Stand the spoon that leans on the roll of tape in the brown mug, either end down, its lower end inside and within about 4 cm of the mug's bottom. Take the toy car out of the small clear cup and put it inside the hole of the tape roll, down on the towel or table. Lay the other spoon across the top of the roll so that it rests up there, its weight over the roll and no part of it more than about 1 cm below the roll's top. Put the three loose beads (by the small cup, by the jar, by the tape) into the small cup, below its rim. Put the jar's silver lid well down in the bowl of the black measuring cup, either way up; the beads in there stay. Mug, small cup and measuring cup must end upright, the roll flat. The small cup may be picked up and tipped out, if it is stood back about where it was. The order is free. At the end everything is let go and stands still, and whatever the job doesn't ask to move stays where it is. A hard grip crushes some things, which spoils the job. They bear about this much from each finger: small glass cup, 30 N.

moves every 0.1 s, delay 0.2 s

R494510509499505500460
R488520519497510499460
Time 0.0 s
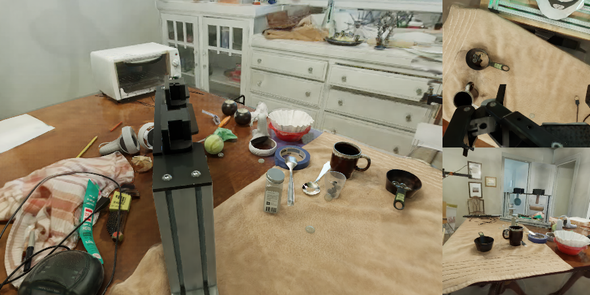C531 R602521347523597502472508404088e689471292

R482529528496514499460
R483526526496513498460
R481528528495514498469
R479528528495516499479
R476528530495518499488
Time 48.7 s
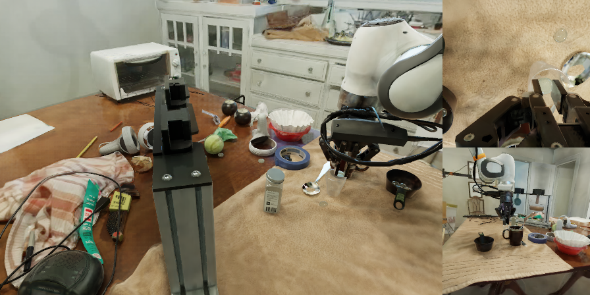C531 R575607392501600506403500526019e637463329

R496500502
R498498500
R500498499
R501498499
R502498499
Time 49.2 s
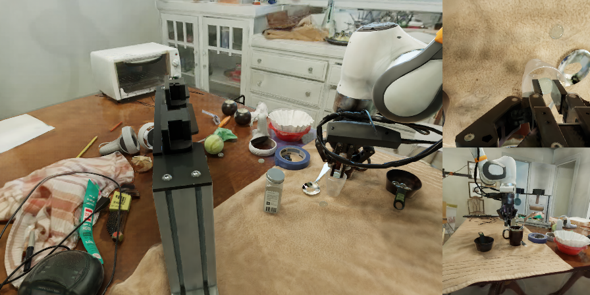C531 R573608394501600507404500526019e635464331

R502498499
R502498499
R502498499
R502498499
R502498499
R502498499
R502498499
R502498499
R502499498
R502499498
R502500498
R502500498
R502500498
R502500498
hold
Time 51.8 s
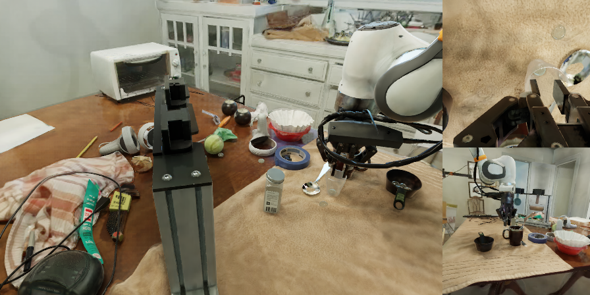C531 R574608394502600507404500527024e636464331

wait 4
R497489496503496500500
R495477492507492499500
R488484480511487499514
R485496468514485498514
R488506466511488499511
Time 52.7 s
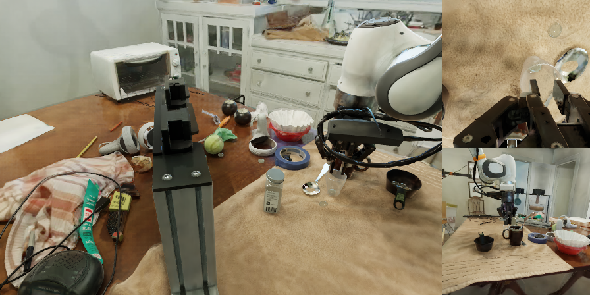C531 R572605394502599510402499522025e636463329

R486518463511487500500
R483524465511486501500
R485521472509489502500
R487529480506492503500
R489534490503494503500
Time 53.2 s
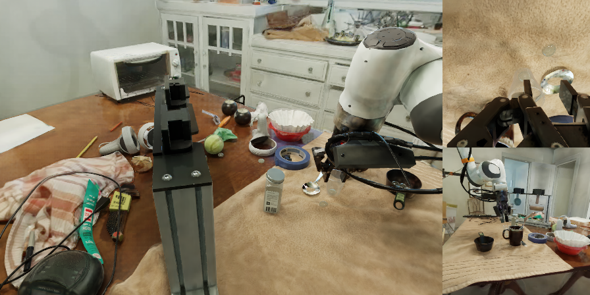C531 R568606385503596528400502504038e637463326

R491537495502495503500
R491537498500496502500
R489531498499497502500
R488527497498498502500
R488523497497498503500
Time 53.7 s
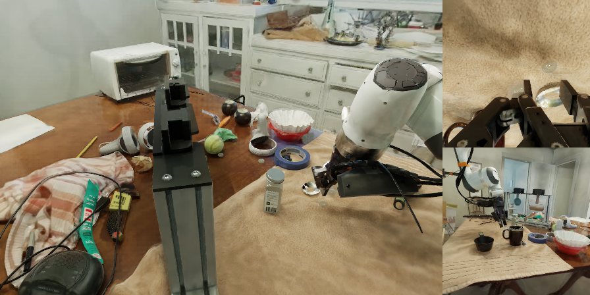C531 R567614383501593536400502496038e632465331

R490521496497498503500
R491518495497499503500
R492517494497499503500
R492518494497499503500
R493516493497499503500
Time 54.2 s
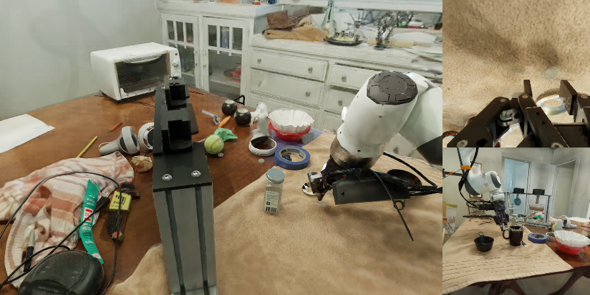C531 R566619385500593536400502495038e627467335

R494515493497499502500
R495515492496499502500
R494513492497499502500
R495513492497499503500
R494512492497499503500
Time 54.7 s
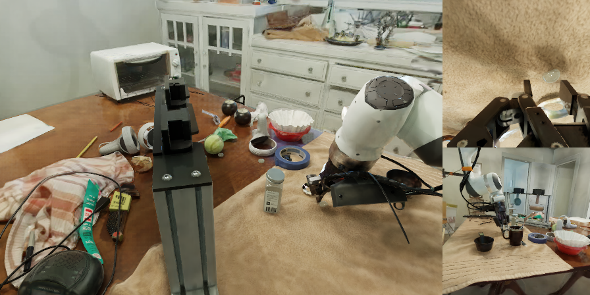C531 R566621386500593536400502495038e626468337

R495511491496499503500
R494510490496499502500
R494510490496499502500
R494510490496499502500
R494510490496499502500
R495509492497499502500
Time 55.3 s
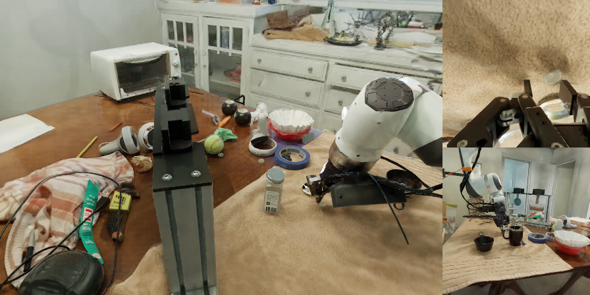C531 R566622386500593536400502495038e625469337

R497507495
R498504498
hold
hold
hold
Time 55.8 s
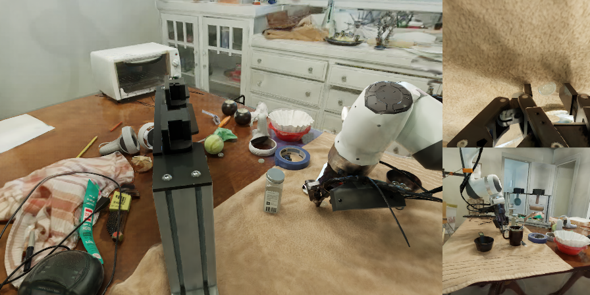C531 R565624384498594533400500495038e624470339

hold
R501500500500500500462
R501500500500500500462
R501500499500500500465
R501501498500500500474
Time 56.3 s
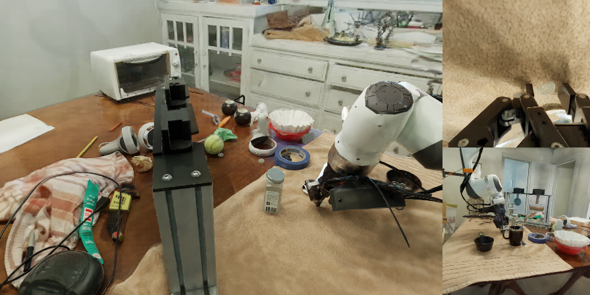C531 R564624384498594534400500494030e624470339

R501501498500500500480
R501501498500500500480
R501501498500500499480
R501501498
R501501498
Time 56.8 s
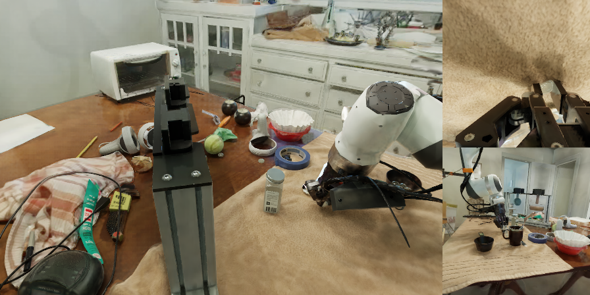C531 R564624384497594534400499494019e624470338

R501501498
R501501498
R501482491497502499490
R502463484495503500490
R503446480493503500490
R510432480494503499490
R521433491494503498490
R529439499493504497490
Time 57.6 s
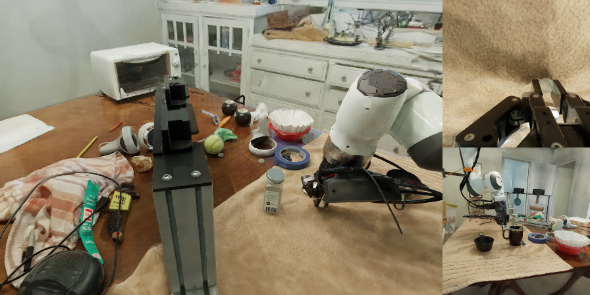C531 R560618380497596527400497499019e627468335

R535457514491505498490
R536473525489505498490
R532486524490504498490
R528496525490503498490
R521501522491502498490
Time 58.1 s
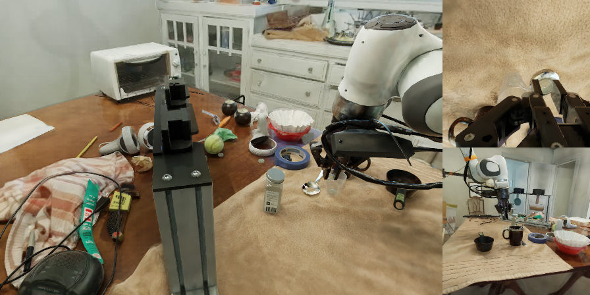C531 R566602385498598518400497508019e639462324

R516503520491502498490
R512505517491501498490
R508504511493500498490
R505506504494499498490
R503507499495499498490
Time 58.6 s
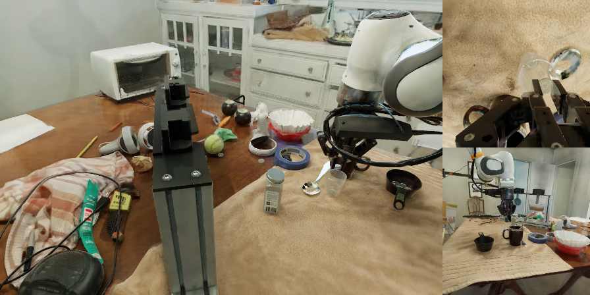C531 R572603395499599511401498513019e638462327

R503508496496499499490
R503506496496499499490
R502505496497499500490
R501505497
R500504497
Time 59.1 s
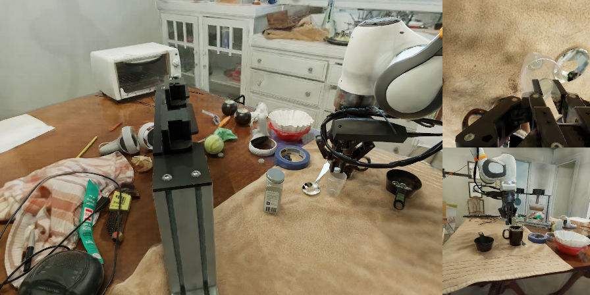C531 R573606395501600509401500513019e636464330

R500503497
R501503496
R501501497
R501500497
R501498497
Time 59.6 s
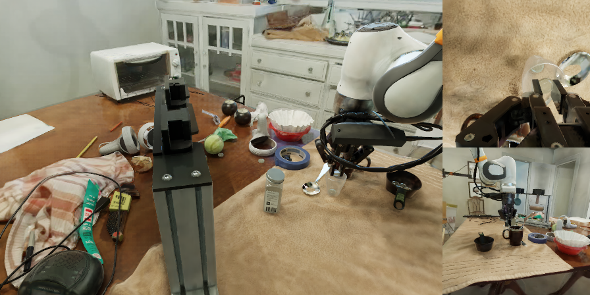C531 R573608395501600508401500513019e635464331

R501498497
R501497497
R501497497
R501497497
R501497498
R501497498
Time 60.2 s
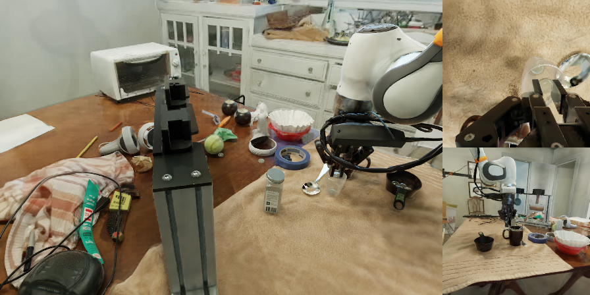C531 R573609395501600507401500513019e634464332

R501497498
R501497498
R501497498
R502497498
R502498498
